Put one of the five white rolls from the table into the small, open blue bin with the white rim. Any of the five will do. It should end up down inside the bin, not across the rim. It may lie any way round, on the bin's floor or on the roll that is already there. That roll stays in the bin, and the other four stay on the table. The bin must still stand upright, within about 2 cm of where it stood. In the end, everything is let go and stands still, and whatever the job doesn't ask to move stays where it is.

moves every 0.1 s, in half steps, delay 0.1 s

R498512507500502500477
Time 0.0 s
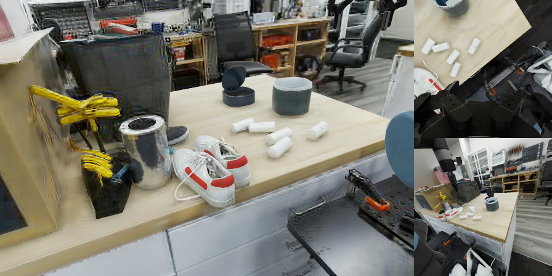C527 R589519412500600498596500470085

R496522515500504500477
R489560538500516500477
R482596559500526500490
R477628575500540500486
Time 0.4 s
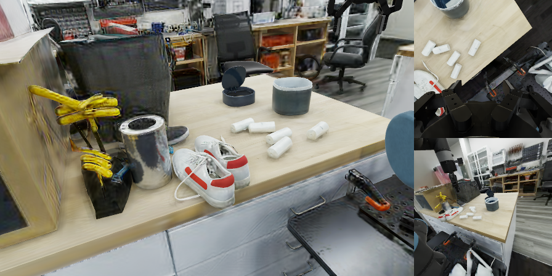C527 R589523415500600498594500467062

R473652583499550498500
R473666581500556497500
R474676575500560497500
R480684563500560497500
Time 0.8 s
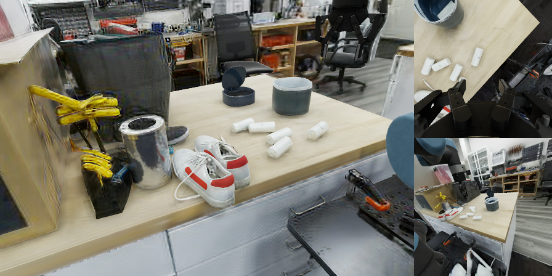C527 R585540426500600499585500448062

R482690552502558499500
R488682537500548500500
R491672524500538500500
R494638512499526498500
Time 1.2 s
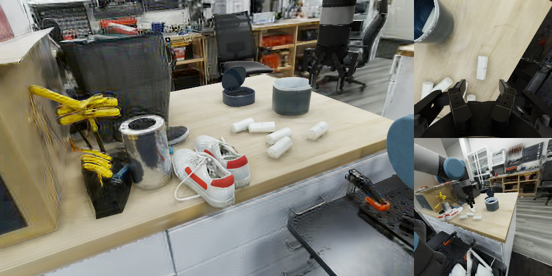C527 R584562433500600500572500430062

R495606504497516500500
R498570497497508500500
R498544494
R500526493
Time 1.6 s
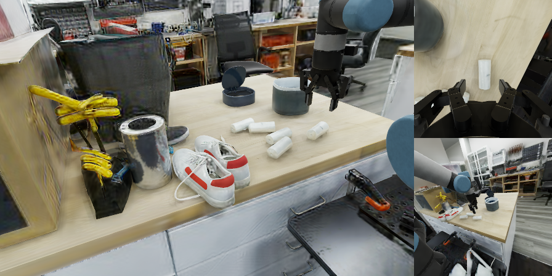C527 R583573434500600500567500426062

R500516493
R500510493
R500508493
R498506494
